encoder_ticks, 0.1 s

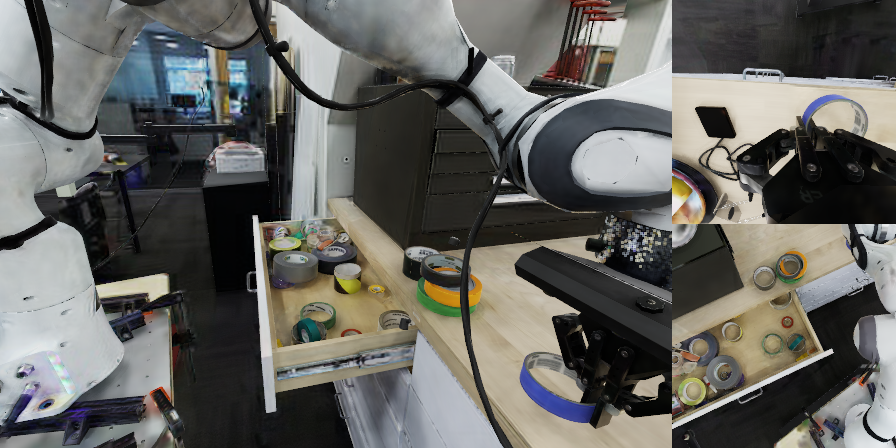R joints -31 41 -9 -84 5 124 -31, 556 -447 69, -4 -2 -100, 17 99 -2, 6. Camera 181 -546 380, 43 83 -36, 89 -45 2
1690,2514,1950,1092,2099,3460,1692,6

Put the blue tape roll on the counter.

1669,2569,1958,1166,2122,3450,1688,0
